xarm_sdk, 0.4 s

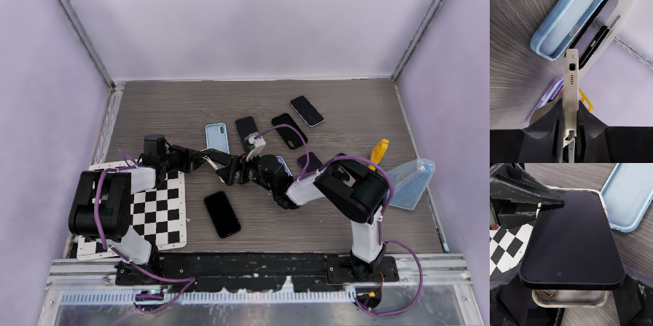R 310 83 74, 62 75 -23, 59 -64 -49, 75. L 357 160 75, 60 -57 -56, 64 -8 76, 11. Camera -162 16 953, 48 1 -87, -1 -100 -2
right.set_servo_cartesian([310.4, 83.5, 74.3, -114.7, -57.2, -18.4])
right.set_gripper_position(711)
left.set_servo_cartesian([356.5, 159.6, 74.5, 126.3, 18.5, 59.8])
left.set_gripper_position(100)

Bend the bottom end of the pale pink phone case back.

right.set_servo_cartesian([302.0, 81.5, 82.7, -130.2, -49.9, 1.8])
right.set_gripper_position(552)
left.set_servo_cartesian([353.8, 150.0, 90.5, 122.7, 16.4, 53.8])
left.set_gripper_position(0)
